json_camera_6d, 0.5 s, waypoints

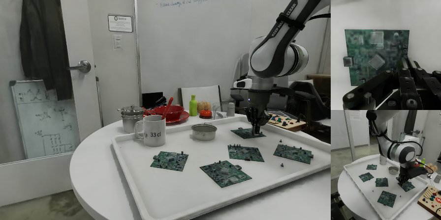R 347 83 749, 3 97 25, 23 24 -94, 1. Camera 305, -2 -97 -25
{"arm": {"position": [0.347, 0.083, 0.749], "rotation": [0.973, -0.082, 0.214, 0.228, 0.236, -0.945], "gripper": 0.001}}

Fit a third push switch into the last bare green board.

{"arm": {"position": [0.347, 0.088, 0.751], "rotation": [0.971, -0.081, 0.227, 0.240, 0.236, -0.942], "gripper": 0.000}}
